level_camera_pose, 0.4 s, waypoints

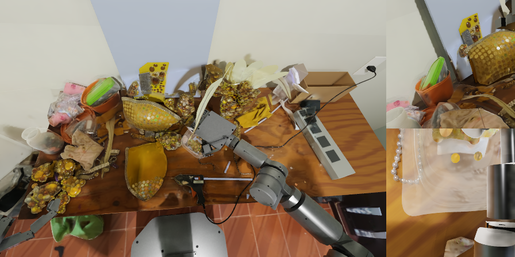R 94 605 259, 0 100 9, 37 8 -93, 0, tips -61 -82 122, -60 -96 120, -31 -90 88, -5 -91 65. L -416 497 21, -8 35 93, 100 2 8, 129, tips -62 47 147, -95 192 126, -73 218 119, -11 105 32. Camera 674, 8 90 44, 100 -9 0
R523651315500600509537508407000t500500500i500500500m500500500r500500500 L396624255492535593600502508129t500500500i500500500m500500500r500500500

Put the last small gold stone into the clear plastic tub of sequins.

R523652315500600509536509407000m500500499
